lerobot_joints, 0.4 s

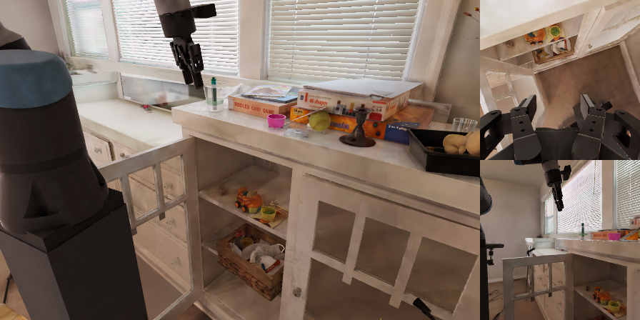R joints -202 -108 139 -133 -90 11, 380 -12 165, 21 -9 -97, -54 -84 -4, 55. Camera -224 -439 271, 82 40 -41, 44 -90 0
{"j1.pos": -202.4, "j2.pos": -108.5, "j3.pos": 139.0, "j4.pos": -133.5, "j5.pos": -89.9, "j6.pos": 10.7, "grip.pos": 65}

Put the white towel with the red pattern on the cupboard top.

{"j1.pos": -201.9, "j2.pos": -81.3, "j3.pos": 150.0, "j4.pos": -180.2, "j5.pos": -90.0, "j6.pos": 4.9, "grip.pos": 65}
